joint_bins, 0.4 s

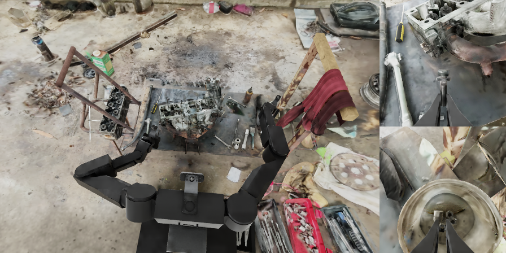R joints -82 33 84 -37 -88 -39 50, 683 -471 97, 46 -34 -82, -58 -82 1, 8. L joints 45 -60 -63 127 57 41 -44, 441 236 95, 78 -20 -59, -32 -94 -10, 7. Camera -180 -4 1205, 54 4 -84, 9 -100 1

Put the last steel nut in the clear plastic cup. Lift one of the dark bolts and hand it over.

128 128 127 127 128 126 126 121 129 128 128 128 129 128 127 0
